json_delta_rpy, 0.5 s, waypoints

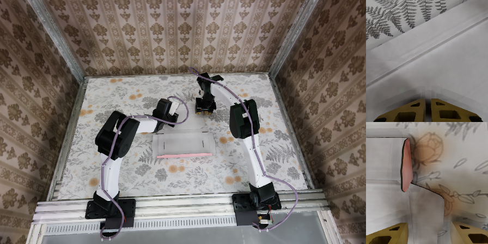R 465 -119 15, 1 13 -99, -1 -99 -13, 32. L 455 38 15, 61 -36 -70, -51 -86 0, 0. Camera -146 25 935, 52 -3 -86, -5 -100 1

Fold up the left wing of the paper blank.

{"right": {"position": {"x": 2.6, "y": 15.3, "z": 0.0}, "rotation": {"roll": 1.7, "pitch": -0.7, "yaw": 0.6}, "grip": 0.35}, "left": {"position": {"x": -13.3, "y": 9.2, "z": -25.1}, "rotation": {"roll": 2.6, "pitch": 4.1, "yaw": 0.1}}}
